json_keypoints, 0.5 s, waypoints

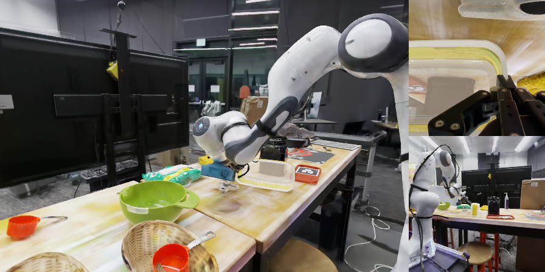R 601 -43 47, 23 -73 -64, 94 33 -4, 3. Camera -24 605 361, 78 -59 -18, -60 -80 1
{"arm": {"points": [573.9, 44.4, 124.5, 590.4, -47.0, 47.6, 612.4, -39.3, 46.8]}}

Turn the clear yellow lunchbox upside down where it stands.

{"arm": {"points": [586.8, 47.4, 125.4, 605.3, -44.1, 49.3, 624.3, -37.7, 48.9]}}
